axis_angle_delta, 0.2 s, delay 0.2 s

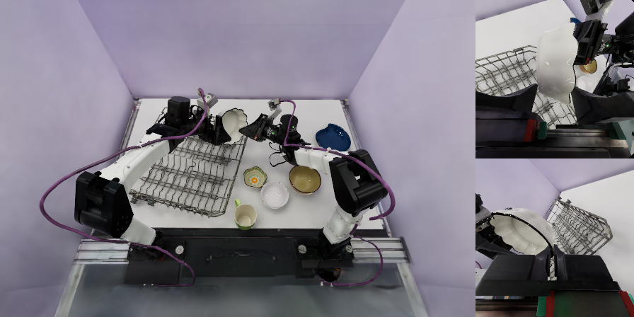R 411 -12 196, 59 80 -13, 48 -47 -74, 7. L 373 68 222, 46 -77 -45, -67 -63 38, 80. Camera -111 12 857, 51 0 -86, 0 -100 0

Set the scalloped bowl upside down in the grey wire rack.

right gripper: 0.0
left position: 1.3 -1.5 0.5; rotation: -0.42 -0.88 0.23 2.2; gripper: 7.9
